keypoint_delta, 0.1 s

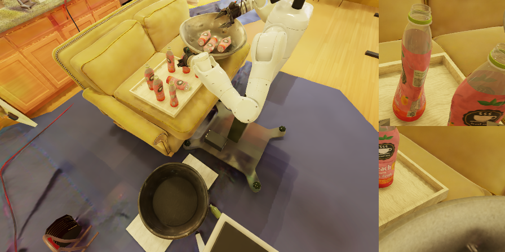R 199 661 1277, -89 45 -10, -20 -18 96, 85. L -44 699 934, -35 47 81, 87 -16 46, 56. Camera 1127, -2 85 52, 100 2 0

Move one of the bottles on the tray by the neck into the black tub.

R485496481514497478490495471 L488486520525515491524506512
